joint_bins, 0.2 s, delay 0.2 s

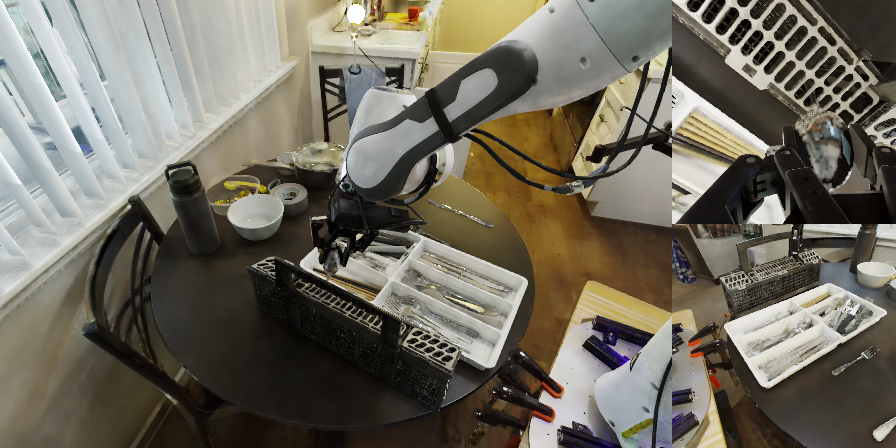R joints 9 11 3 -127 27 148 33, 569 161 196, 13 28 -95, 64 71 30, 43. Camera 221 557 731, 50 -58 -64, -77 -64 -1

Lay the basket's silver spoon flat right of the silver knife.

125 125 131 126 136 129 92 8
